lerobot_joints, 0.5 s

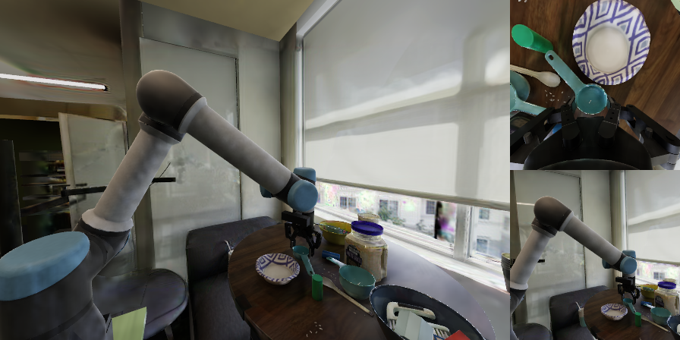R joints -192 -60 97 -127 -87 143, 641 13 61, 2 6 -100, -42 91 5, 58. Camera 219 -458 401, 44 89 -7, 90 -44 -1
{"j1.pos": -192.2, "j2.pos": -60.5, "j3.pos": 97.3, "j4.pos": -127.2, "j5.pos": -86.6, "j6.pos": 143.1, "grip.pos": 68}

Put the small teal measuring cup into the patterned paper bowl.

{"j1.pos": -187.4, "j2.pos": -67.7, "j3.pos": 98.3, "j4.pos": -117.3, "j5.pos": -100.3, "j6.pos": 148.2, "grip.pos": 40}
